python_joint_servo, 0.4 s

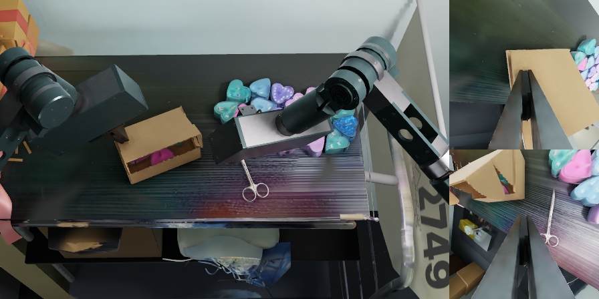R joints -53 84 48 -89 43 88 29, 452 -16 93, 12 44 -89, 35 -86 -37, 0. L joints -112 -92 130 -104 -18 103 -69, 490 164 93, 17 -26 -95, 35 -89 31, 0. Camera 62 3 947, 42 0 -91, -1 -100 0
right.servo_j([-0.921, 1.463, 0.835, -1.551, 0.746, 1.537, 0.511])
right.gripper.move(0.000)
left.servo_j([-1.950, -1.606, 2.272, -1.821, -0.309, 1.806, -1.211])
left.gripper.move(0.000)

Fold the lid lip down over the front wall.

right.servo_j([-0.925, 1.513, 0.808, -1.509, 0.710, 1.514, 0.534])
left.servo_j([-1.960, -1.616, 2.296, -1.731, -0.321, 1.832, -1.208])
